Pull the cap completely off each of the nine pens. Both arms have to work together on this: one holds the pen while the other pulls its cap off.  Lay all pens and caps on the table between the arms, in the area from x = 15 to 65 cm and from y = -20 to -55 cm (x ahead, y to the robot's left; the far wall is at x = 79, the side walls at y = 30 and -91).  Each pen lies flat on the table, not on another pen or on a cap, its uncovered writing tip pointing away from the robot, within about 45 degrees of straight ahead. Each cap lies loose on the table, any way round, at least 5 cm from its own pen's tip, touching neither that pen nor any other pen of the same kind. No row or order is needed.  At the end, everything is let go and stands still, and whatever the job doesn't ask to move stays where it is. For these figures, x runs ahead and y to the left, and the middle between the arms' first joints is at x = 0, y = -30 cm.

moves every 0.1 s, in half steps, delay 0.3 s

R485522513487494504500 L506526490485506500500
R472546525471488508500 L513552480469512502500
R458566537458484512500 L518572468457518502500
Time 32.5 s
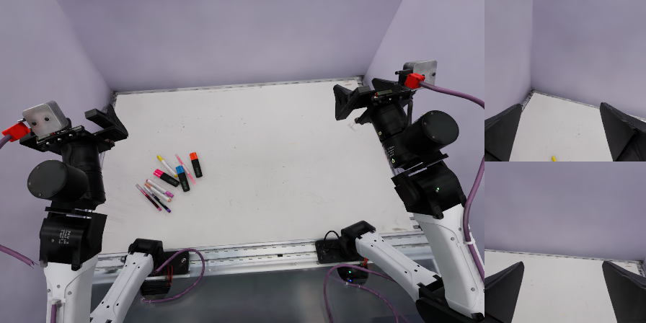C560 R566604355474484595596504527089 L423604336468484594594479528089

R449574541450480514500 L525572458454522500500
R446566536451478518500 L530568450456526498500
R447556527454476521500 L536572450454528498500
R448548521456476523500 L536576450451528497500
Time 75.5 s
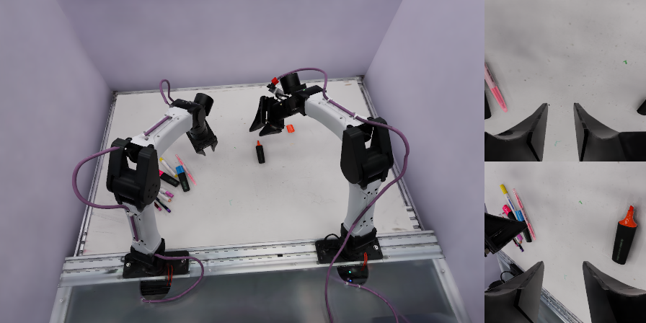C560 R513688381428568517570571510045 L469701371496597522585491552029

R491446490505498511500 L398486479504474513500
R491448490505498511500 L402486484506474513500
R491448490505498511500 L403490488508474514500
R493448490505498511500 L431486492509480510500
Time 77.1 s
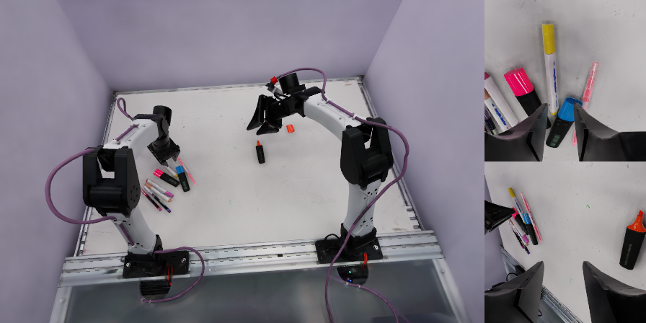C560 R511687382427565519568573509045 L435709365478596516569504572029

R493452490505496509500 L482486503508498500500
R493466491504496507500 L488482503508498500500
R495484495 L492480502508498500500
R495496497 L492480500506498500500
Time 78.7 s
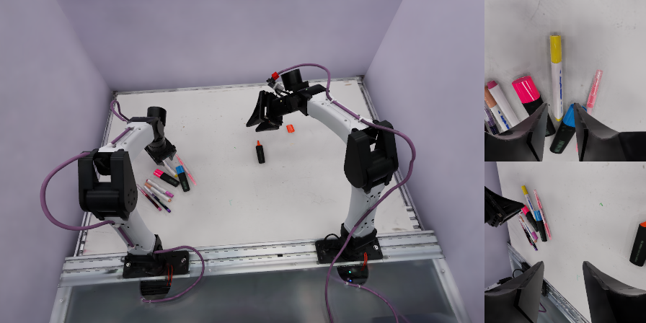C560 R511681381424561520564576512045 L432709365477595521569501572029

L499504496
L499504496
L499504496
L499504496
L497504497
R498504501 L498504499
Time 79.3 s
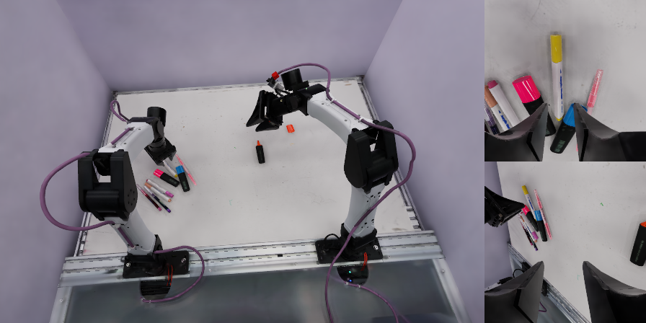C560 R511680381424561520564576512045 L432709365477595520569501572029

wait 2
R500504500
R500506500
R500504500
R500504500 L495522497
R500504500 L493538496498502501500
R500504500 L493538496
R498504501 L497538503
R498504501 L500540508
R500504500 L502544506
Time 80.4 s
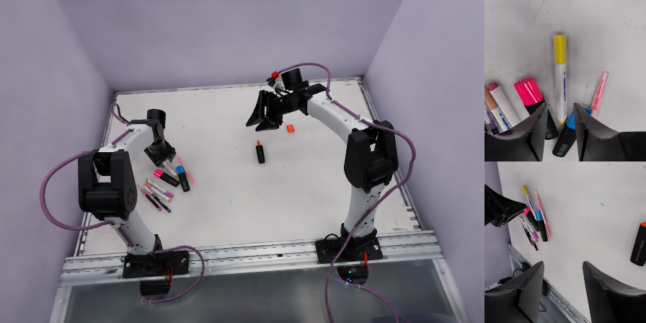C560 R511680381424561520564576512045 L431711364477595520569502572029

R500504500 L502546501
R500506500 L502540501
R500506500 L503534503
R500506500 L503532503
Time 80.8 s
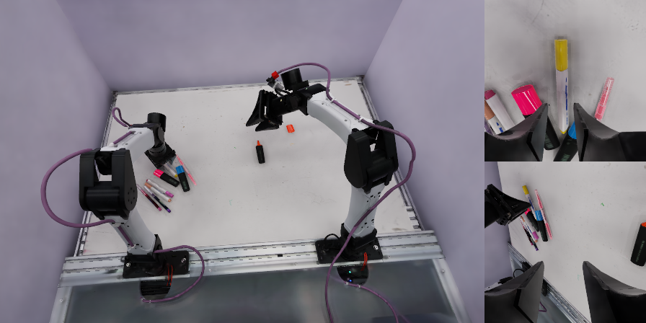C560 R510680381424561520564576513045 L430715364477595521569501572029

R500506500 L502534501
R500504500 L502536499
R500506500 L501532498
R500506500 L502526499
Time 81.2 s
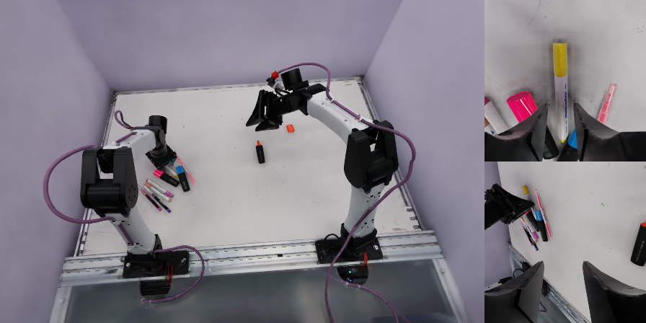C560 R510680381424561520564576513045 L430718364477595521569501572029

R500504500 L501526498
R500504500 L503526497
R500504500 L503526495
R500506500 L503526495
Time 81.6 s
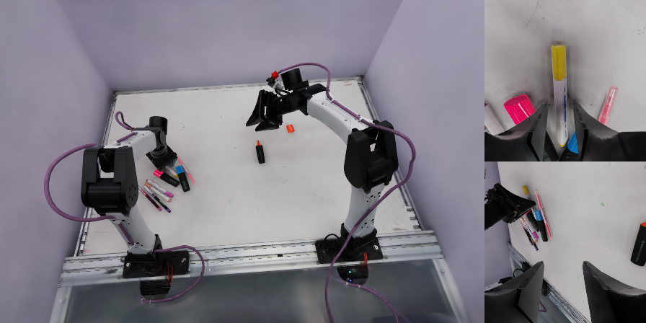C560 R510680381424561520564576513045 L430719365477595522570500572029

R500506500 L503526495
R500504500 L503526495
R500504500 L503526495
R500506500 L502526493
R500506500 L502526493
R500506500 L503524495
R500506500 L503524495
R500504500 L502524493
R501504502 L502524493
R501504502 L503524495
L503524495
L503524495
L502524493
L502524493
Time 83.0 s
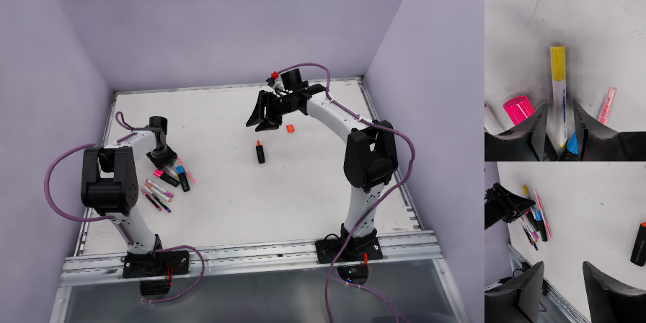C560 R510681381424562519564576512045 L430719365477595522570500572029

L503524495495500497471
L503524495495500497471
L501524489492500500483
L500524485492500500488
L500524485492500500488
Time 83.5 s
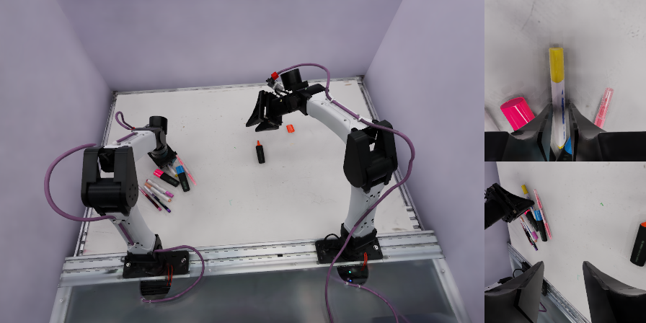C560 R510681381424562519564576512045 L430719366477595524570499572015

L500524485492500500488
L500494485492500500490
L500464485492500500490
L500466485492500500490
L499436490494500500490
L500408500
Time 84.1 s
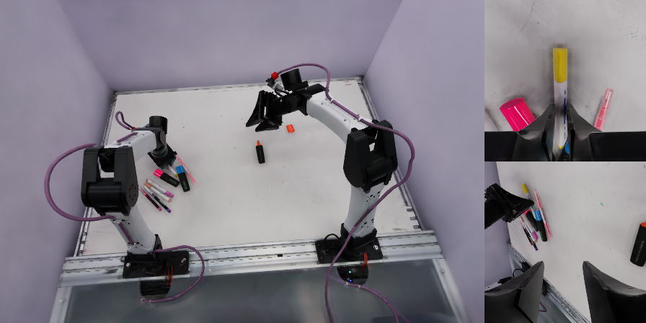C560 R510681381424562519564576512045 L430719366477595524570499572013

L500412506
L519404509
L538408502
L563414501506506490490
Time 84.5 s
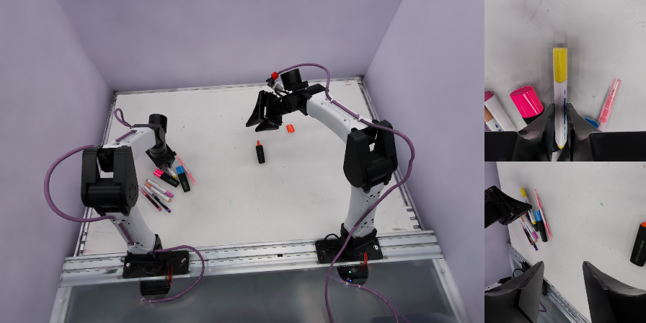C560 R510681381424562519564576512045 L430715364477596518570503571013

L582418502509512479490
L593428499512518470490
L600434501514520463490
L609438505518522462490
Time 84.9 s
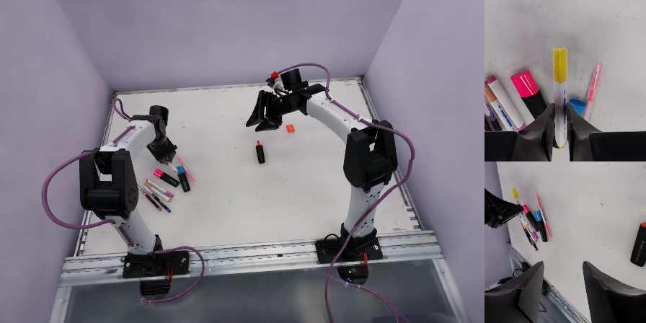C560 R510681381424562519564576512045 L435707364479596519572502570013

L618440506520522459490
L591448508516516468490
L591454508517516466490
L595456505517516466490
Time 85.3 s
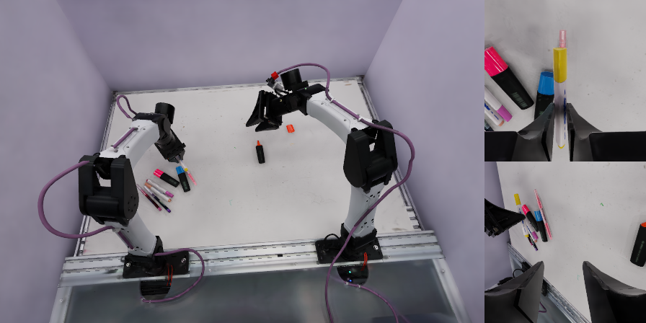C560 R510681381424562519564576512045 L447702364494597523577490562013

L582460504517512470490
L592456503520516467490
L597454506521516465490
L583458506519512470490
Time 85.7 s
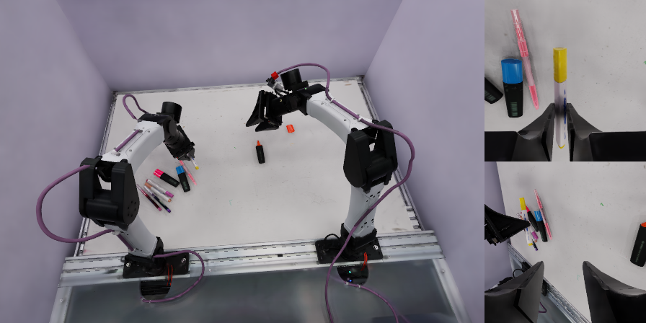C560 R510681381424562519564576512045 L458699364508596528580477555013

L593454505520516467490
L599452505523516464490
L584454503520514467490
L594452503521516465490
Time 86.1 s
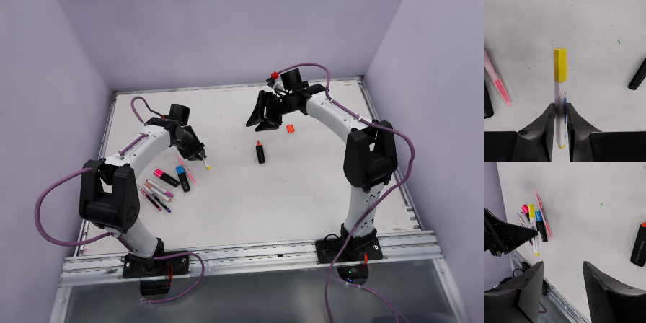C560 R510681381424562519564576512045 L468698364520593532581466548013

L600448507525516462490
L587450505522514467490
R487512497 L596448502523516464490
R476524494 L597444506525516464490
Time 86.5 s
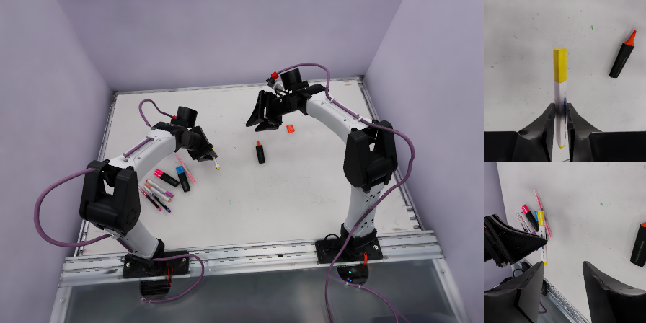C560 R510681381424562519564576512045 L478698364532588535580455540013

R473526493 L587446505524514466490
R469534492 L584448503519512472490
R473540493 L576450506516506477490
R478546494497504497500 L572454505513506480490
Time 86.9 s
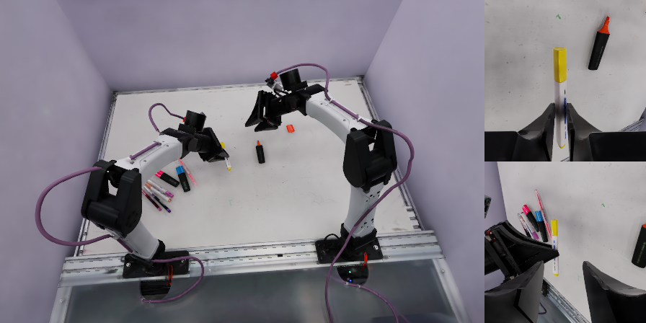C560 R509681381423561519564576513045 L489697363544581538577444531013

R481546493496504495500 L567462502510504483490
R488538495497504497500 L547468505507502488490
R488534495499504496500 L527478509506500490490
R490534494499504496500 L511482511507500494490
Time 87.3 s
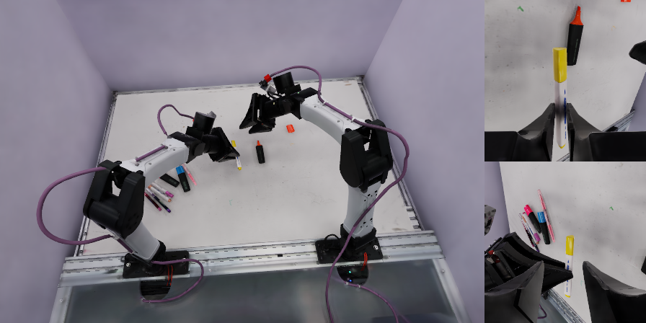C560 R504683380422560518563577514045 L497694363551576541573437525013

R488538493499504496500 L505484511507502494490
R487540491497504497500 L501486510505502496490
R488540493497504497500 L496490509505502496490
R488538495499504496500 L493494506506504498490
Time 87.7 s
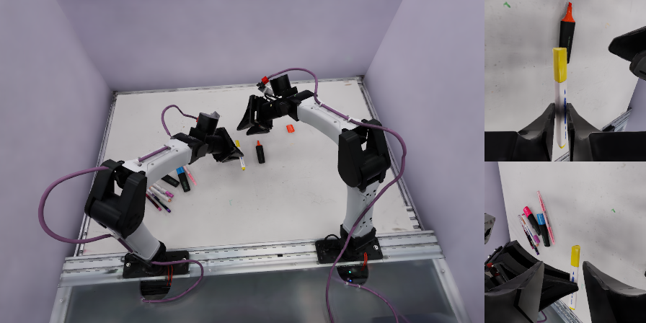C560 R502685380422560519563577514045 L500694362552574541573436524013

R490534494 L495494505506504498490
R494530493 L501492504506504498490
R498528494 L505486505505504496490
R501526496497504497500 L507486504505504496490
